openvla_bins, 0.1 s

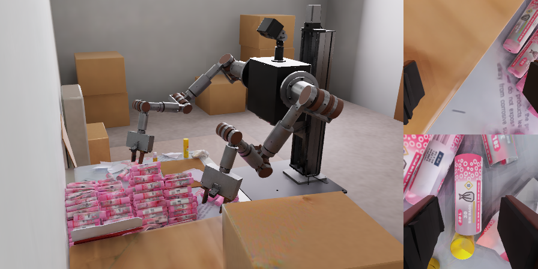R -338 136 1956, -16 98 8, -85 -18 49, 40. L 45 273 1454, -28 93 25, -82 -36 44, 72. Camera 869, 0 -94 -34

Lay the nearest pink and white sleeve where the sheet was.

128 133 128 127 126 126 141 128 128 128 128 128 128 255
